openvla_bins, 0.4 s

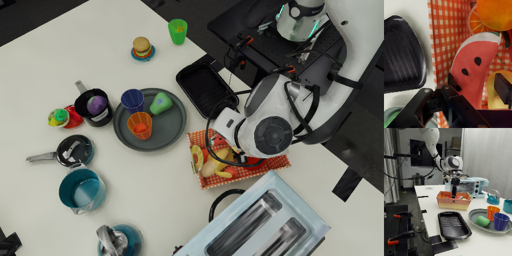R 122 36 806, -7 7 100, 19 98 -5, 56. Camera 811, 0 -46 -89

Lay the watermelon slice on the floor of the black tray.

128 128 128 128 128 128 159
